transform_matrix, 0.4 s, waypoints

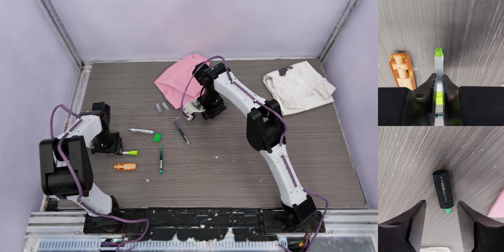R 434 -57 52, 1 10 -99, 83 56 7, 44. L 260 317 32, 1 12 -99, 100 2 1, 8. Camera -159 15 966, 49 3 -87, 0 -100 -3
right matrix: -0.559 0.829 0.008 0.434 0.825 0.556 0.104 -0.057 0.082 0.065 -0.995 0.052; gripper: 0.044
left matrix: -0.025 1.000 0.005 0.260 0.992 0.024 0.121 0.317 0.121 0.008 -0.993 0.032; gripper: 0.008

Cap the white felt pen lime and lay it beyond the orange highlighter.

right matrix: -0.671 0.740 0.031 0.450 0.740 0.672 -0.025 -0.069 -0.039 0.006 -0.999 0.049
left matrix: 0.002 1.000 -0.003 0.259 0.996 -0.002 0.086 0.309 0.086 -0.004 -0.996 0.016; gripper: 0.000
